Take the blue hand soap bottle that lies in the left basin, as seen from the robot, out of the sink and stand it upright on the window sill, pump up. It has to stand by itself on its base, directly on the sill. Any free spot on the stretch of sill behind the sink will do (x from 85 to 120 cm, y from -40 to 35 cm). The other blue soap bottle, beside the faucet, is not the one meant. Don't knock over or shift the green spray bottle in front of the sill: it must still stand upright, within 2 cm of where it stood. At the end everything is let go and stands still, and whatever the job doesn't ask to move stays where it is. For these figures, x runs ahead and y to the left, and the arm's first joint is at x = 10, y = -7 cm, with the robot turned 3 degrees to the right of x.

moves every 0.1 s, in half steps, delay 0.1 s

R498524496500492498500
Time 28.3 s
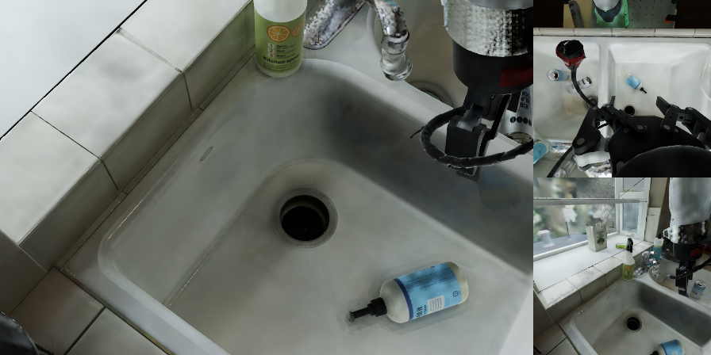C563 R557627320523597492443507418088e649535284

R497546492498484494500
R493572487499476492500
R489590485499470490500
R487596487499468490500
R487596487499466490500
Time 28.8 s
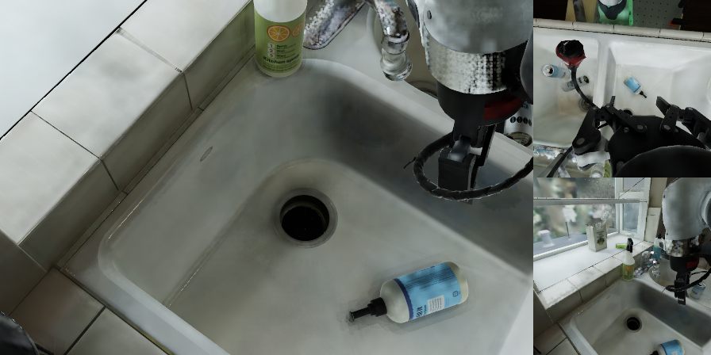C563 R557639317529596493453508412088e644535286

R485596487499464492500
R485590487499464492500
R487590485499464492500
R487592485499464492500
R487590485496464494500
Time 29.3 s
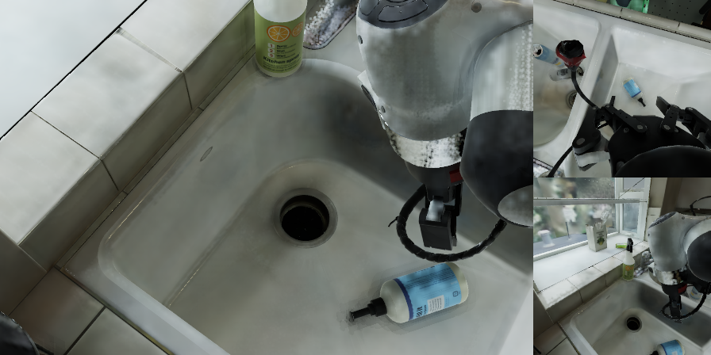C563 R555656314536593497472508404088e633537292

R487592485496464494500
R487592487496464494500
R487590487496464494500
R489594487496464494500
R489596487496462494500
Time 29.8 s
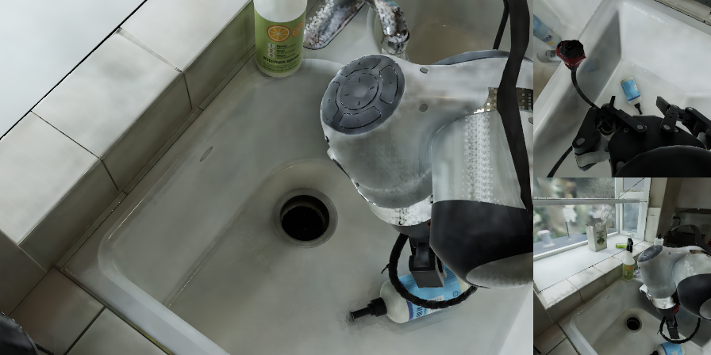C563 R554673310540592502493506400088e622540297

R489594487496464494500
R491594489496464494500
R493588491496466496500
R492578493496470496500
R490564495496474496500
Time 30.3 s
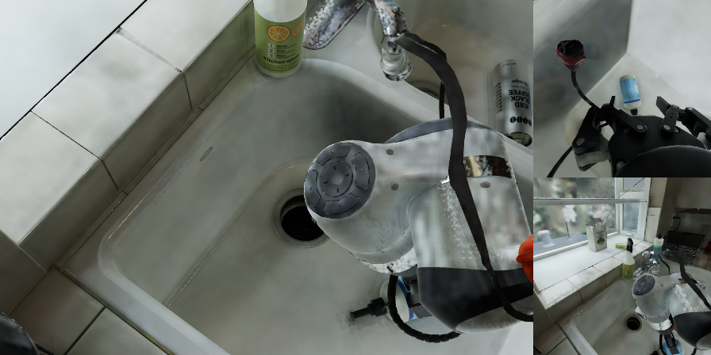C563 R555691307543590508513503401088e611546301

R490552499498478498500
R488540501498480500500
R488532503498484500500
R488526505500486500500
R487522507500488500500
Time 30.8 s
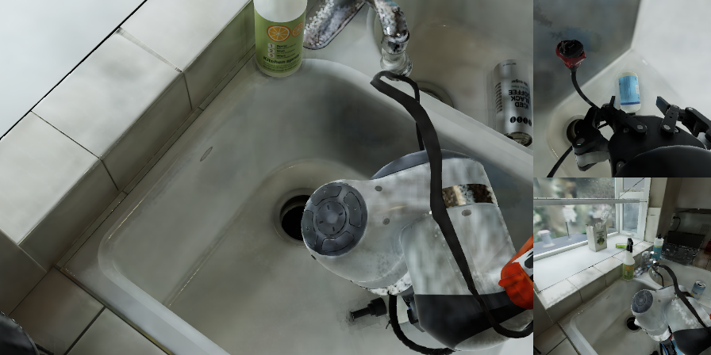C563 R555699306544589510522500403088e605550303

R489520507500488500500
R489520507500488500500
R489522507500488500500
R489516507500490502500
R487512507502492502500
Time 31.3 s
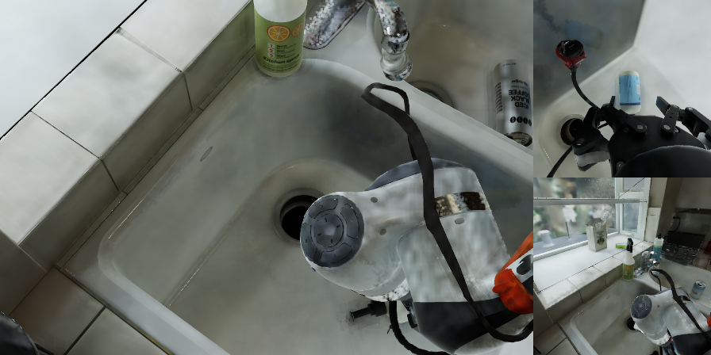C563 R556702306544589511526499403088e602552304

R487506509502494502500
R487502509502494502500
R487500509502494502500
R489500509502494502500
R492500505
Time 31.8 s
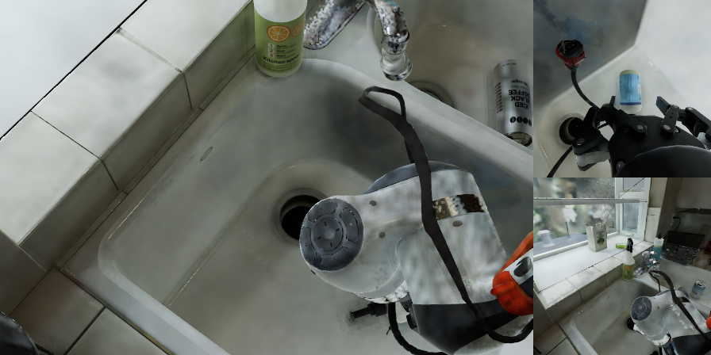C563 R555703306544589512528499404088e602553304

R494500504
hold
hold
hold
hold
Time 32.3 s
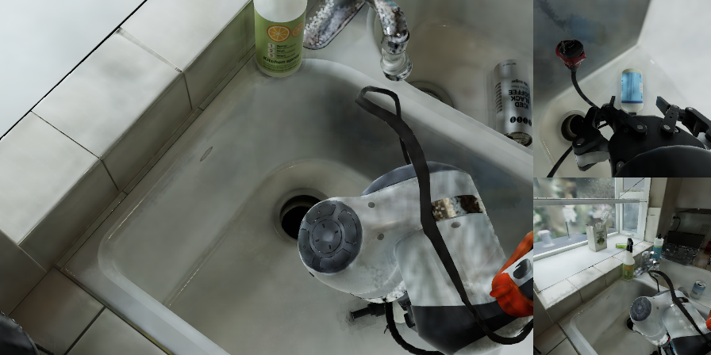C563 R554703307543589514530500404088e601553304

hold
R504518498
R508536499
R514560499500500502500
R520572499500502504500
R520560497
R520554497
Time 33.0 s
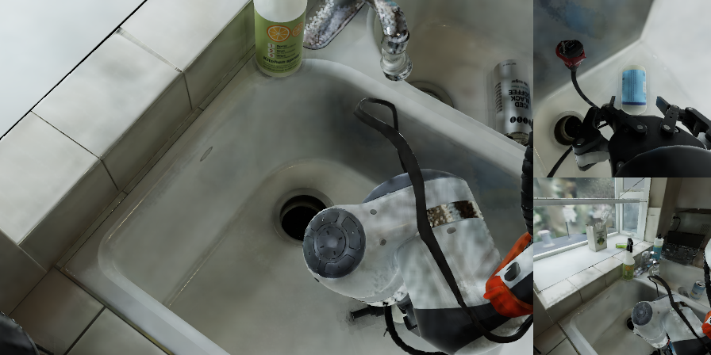C563 R555712307542590513531499405088e597557306

R516544497
R512538499
R510532499
R508522499
R506518498
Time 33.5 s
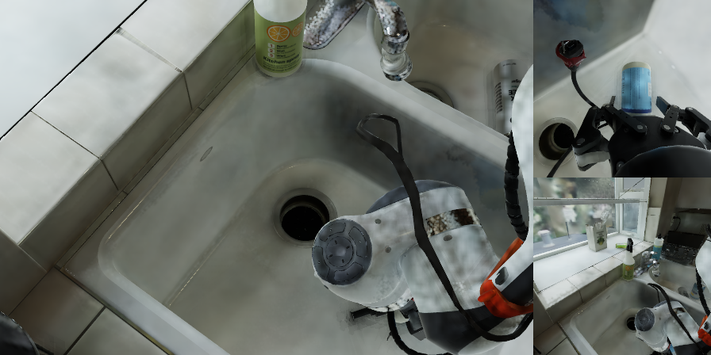C563 R558720308542590513531499405088e593561308

R504516498
R504516498
R504518498
R504520498
R502516498
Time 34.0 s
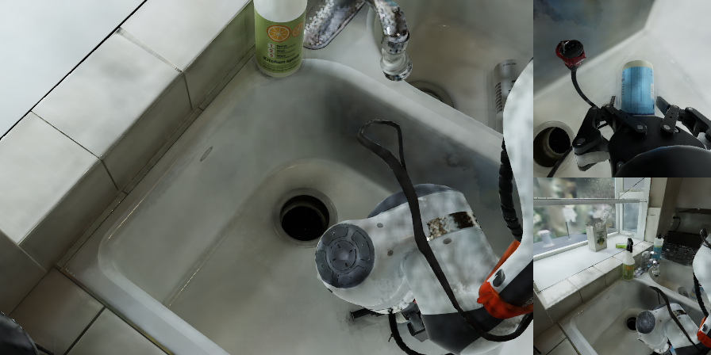C563 R559723308542590513531499405088e592563308

R500510498
R498504498
hold
hold
R500498498502504500460
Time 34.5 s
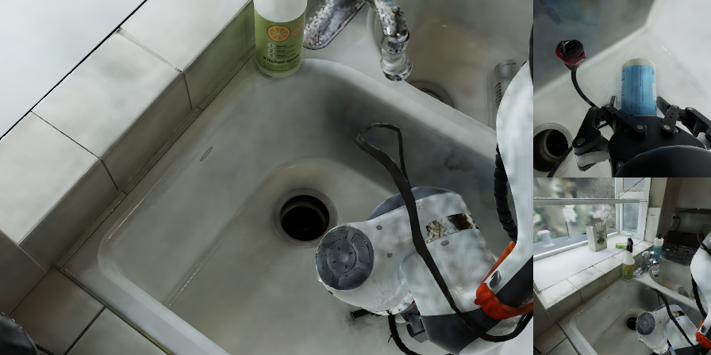C563 R559724308542590513531499405088e591564308

R500498498502502500460
R502498498500500500460
R502498500500500500460
R502498500500500500460
R502500500500500500460
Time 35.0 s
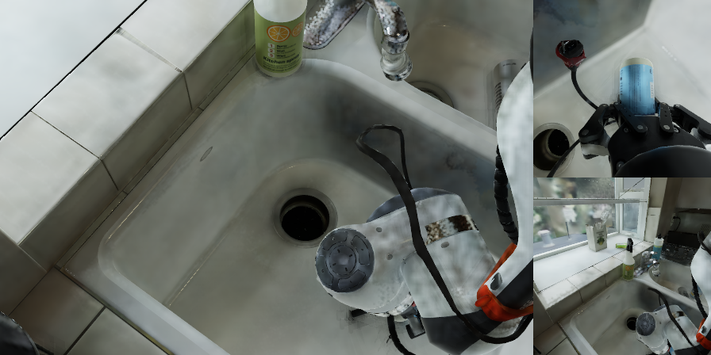C563 R558724308541590513530500405061e591564308

R504500500500500500460
R504500500500500500460
R504500500500500500460
hold
hold
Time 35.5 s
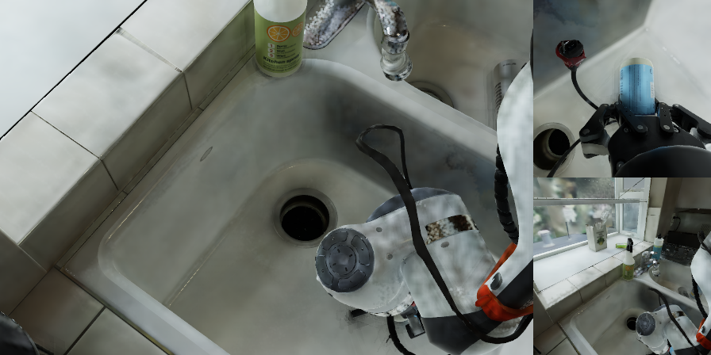C563 R558724308541590513529501404060e592562308

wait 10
R498480500500502504490
R492460501499502510490
R476426502501504518490
R466394506500506524490
R453360509502508528490
R445338508502512532490
R441332510502512534490
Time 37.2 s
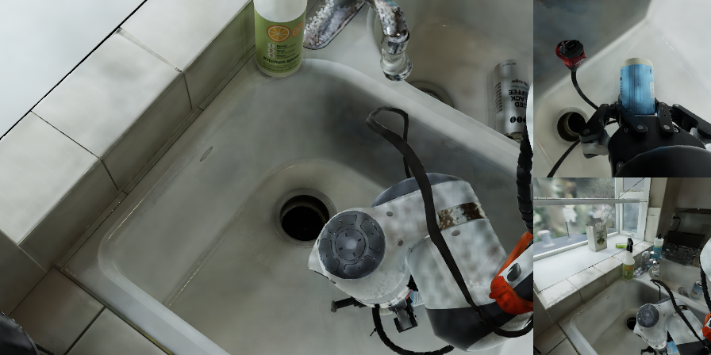C563 R549714309530594514527505404060e597557306

R441334512502512534490
R439340514502510534490
R437348516499510536490
R433354517499508536490
R430356519497506536490
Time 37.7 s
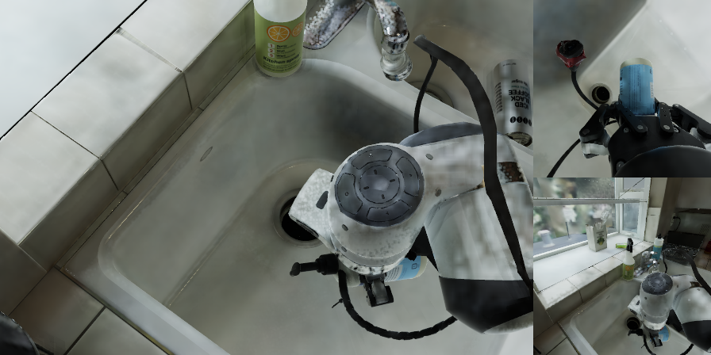C563 R532687311508598515517514402060e614544300

R426360523497506536490
R420360524497506538490
R412362526499506538490
R408364528499506538490
R404368529497506540490
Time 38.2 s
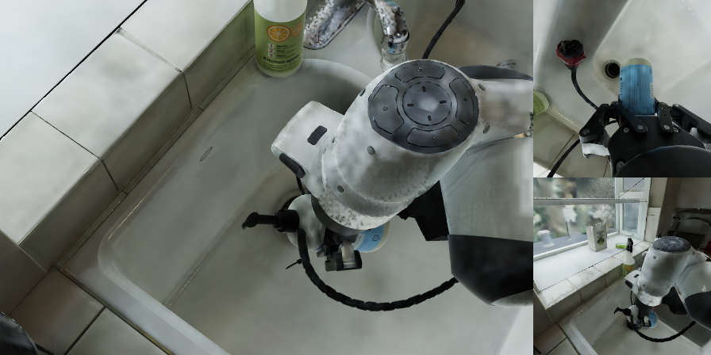C563 R513661315483597516506518402060e624539295

R402370531497506540490
R397372537497506542490
R395374541497506542490
R391378544497506544490
R388380546495508546490
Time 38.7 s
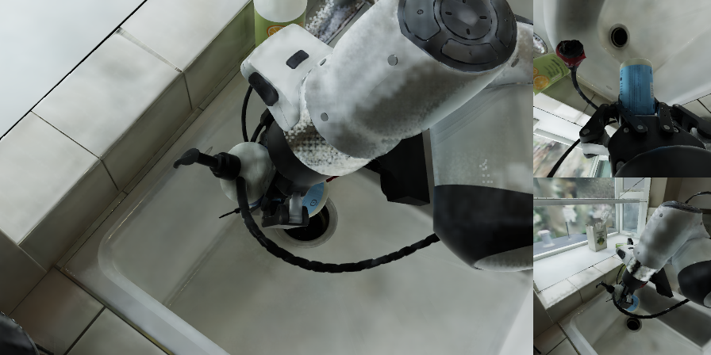C563 R495642320460590517498518402060e626539295

R380388550493508546490
R374396553493508548490
R382414554493506544490
R390430552493506540490
R398440551493506536490
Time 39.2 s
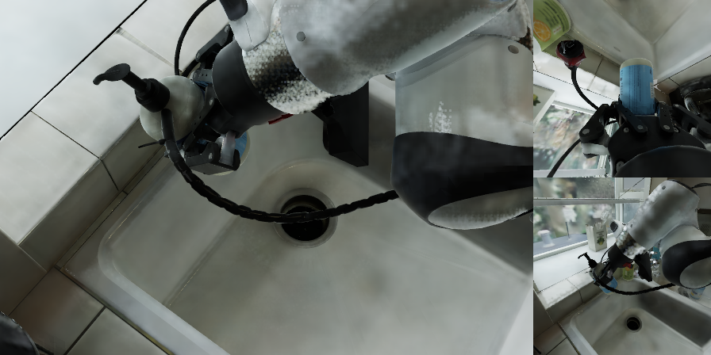C563 R475623327437576517490514401060e622540298

R423452541494504528490
R423454543494504528490
R417454546496504532490
R408452554493504536490
R424460547496504528490
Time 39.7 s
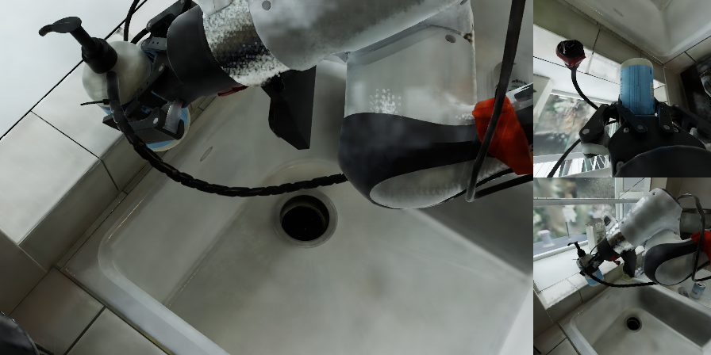C563 R460617333424562516485508401060e613546304

R420472550496504528490
R418478550496504528490
R418480550496504528490
R422484549496502526490
R439482542496502522490
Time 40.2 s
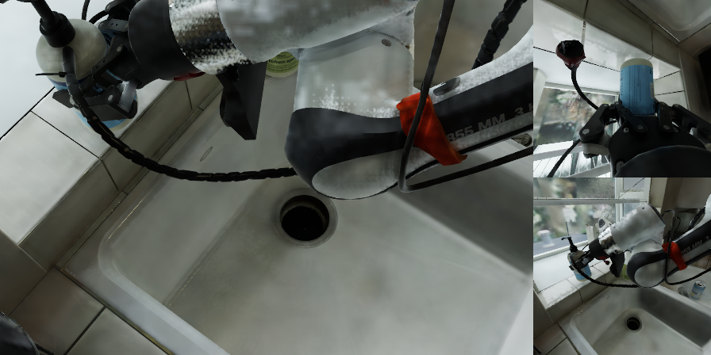C563 R449617338417553516484504401060e604552309

R449482538499502518490
R457482535499502514490
R464480531501502512490
R470480528501502512490
R472480526501502512490
